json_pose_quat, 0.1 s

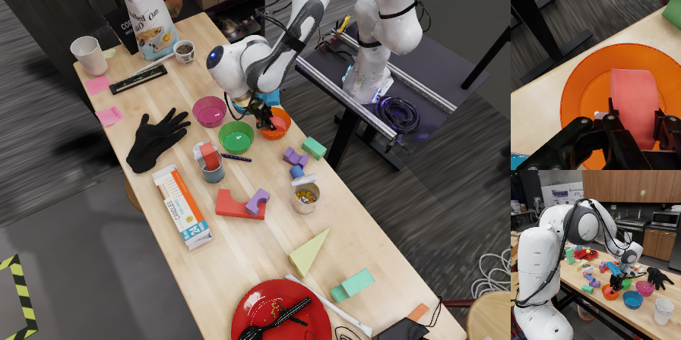R 441 -59 37, -35 34 -87, 69 72 0, 30. Camera 922 392 962, -30 -34 -89, -74 67 -1
{"arm": {"position": [0.441, -0.059, 0.037], "rotation": [0.233, -0.361, -0.898, -0.096], "gripper": 0.030}}

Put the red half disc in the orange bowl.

{"arm": {"position": [0.439, -0.061, 0.031], "rotation": [0.225, -0.375, -0.894, -0.094], "gripper": 0.048}}
